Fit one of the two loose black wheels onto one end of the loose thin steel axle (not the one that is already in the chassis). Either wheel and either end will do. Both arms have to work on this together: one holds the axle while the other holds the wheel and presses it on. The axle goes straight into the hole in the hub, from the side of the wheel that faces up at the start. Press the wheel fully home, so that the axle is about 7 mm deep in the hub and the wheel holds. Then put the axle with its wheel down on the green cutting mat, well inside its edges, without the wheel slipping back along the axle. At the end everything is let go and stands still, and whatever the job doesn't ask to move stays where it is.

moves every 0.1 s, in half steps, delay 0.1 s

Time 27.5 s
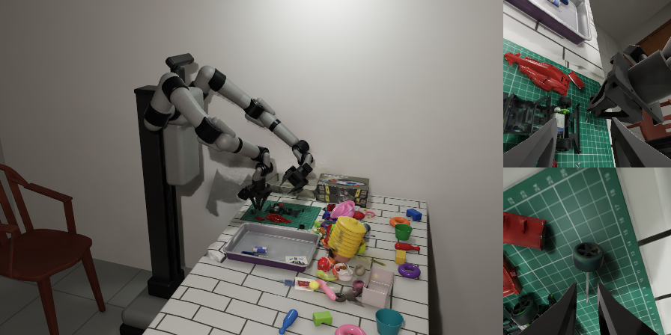C520 R506705679499600501425499567017e461606638 L534685686437531429432434531044e502612756

R506496500
R506496498
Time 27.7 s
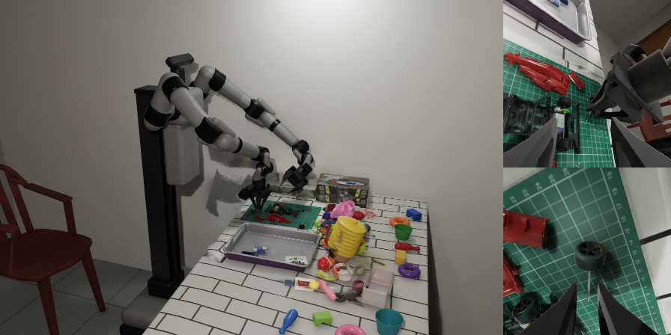C520 R507705679499600501425499567017e461606638 L534685686437531429432434531044e502612756

R504498499
hold
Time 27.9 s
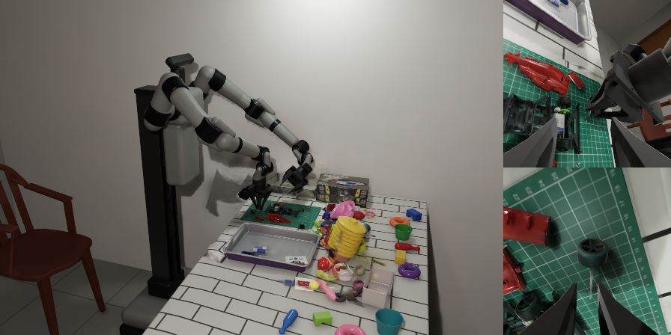C520 R507705678500600501426500567017e461606638 L534685686437531429432434531044e502612756

hold
hold
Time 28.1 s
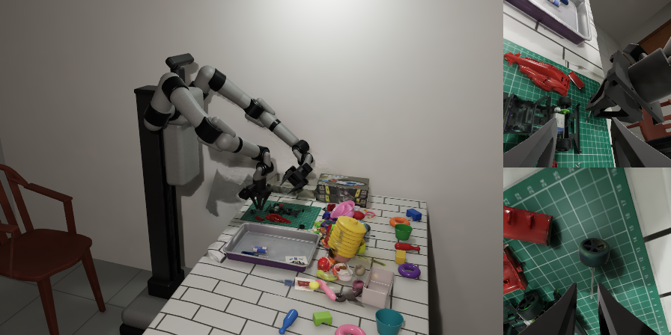C520 R507705678500600501426500567017e461605638 L534685686437531429432434531044e502612756

R500482500500500500510
R500464500500500500510
R503436497498500501506e501444497
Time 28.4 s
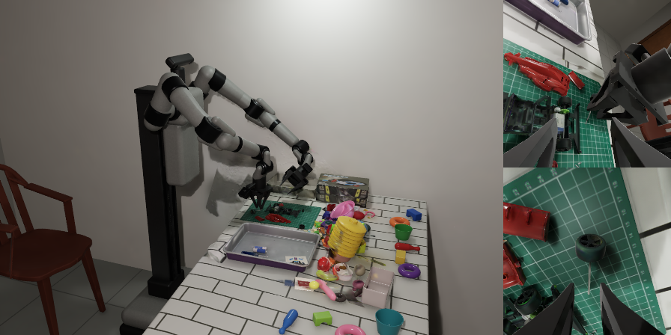C520 R507701680500600501425499566026e461603638 L534685686437531429432434531044e502612756

R502422493e498432494
R504432492
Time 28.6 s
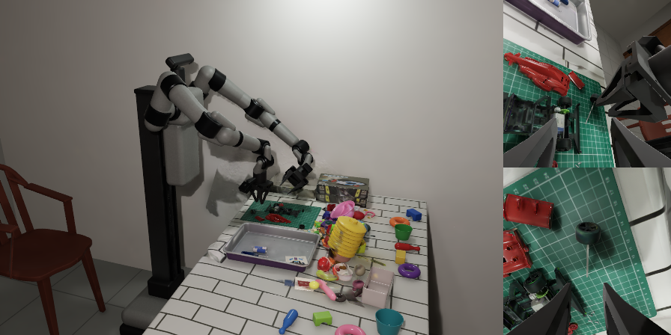C520 R508693680500600501425499566027e461597637 L534685686437531429432434531044e502612756

R499454492
R497476492
